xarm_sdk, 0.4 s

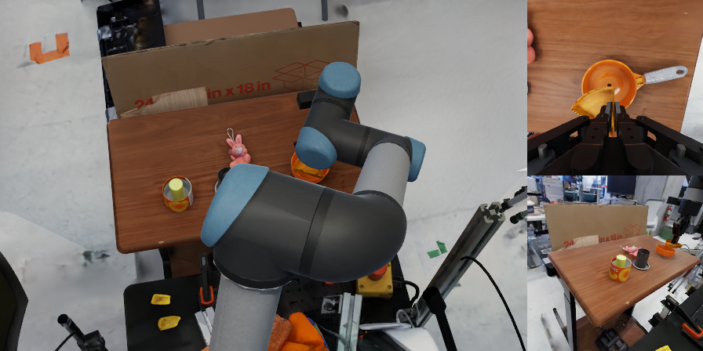R 600 -134 80, 0 7 -100, 11 -99 -7, 4. Camera -124 81 1364, 48 -6 -88, -13 -99 0
arm.set_servo_cartesian([599.6, -133.7, 79.5, -176.0, -0.3, 6.4])
arm.set_gripper_position(36)

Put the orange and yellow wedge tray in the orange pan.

arm.set_servo_cartesian([627.6, -140.3, 74.0, -174.8, -0.1, 4.8])
arm.set_gripper_position(5)
